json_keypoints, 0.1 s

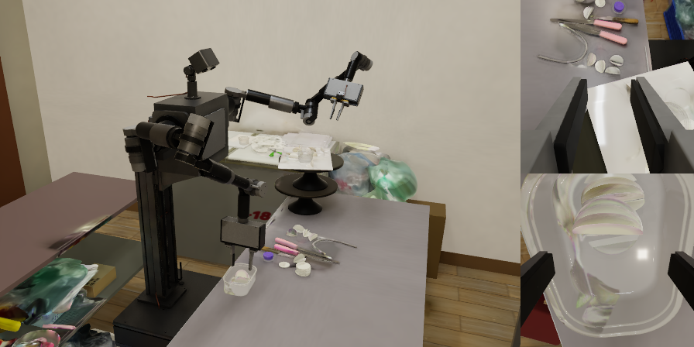R 355 -354 75, 0 -11 -99, 100 -6 0, 61. L 539 264 488, -16 -57 -80, -99 7 14, 22. Camera 910 -1675 941, -32 88 -34, 94 34 0
{"right": {"points": [355.9, -340.4, 193.7, 314.8, -351.3, 74.4, 396.0, -356.5, 74.6]}, "left": {"points": [558.1, 332.5, 584.4, 518.2, 265.3, 491.0, 559.7, 262.1, 485.0]}}

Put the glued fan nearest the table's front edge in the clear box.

{"right": {"points": [357.5, -329.5, 185.6, 316.2, -346.5, 67.4, 395.4, -352.2, 67.2]}, "left": {"points": [558.1, 332.6, 584.6, 518.2, 265.3, 491.2, 560.0, 262.2, 485.2]}}
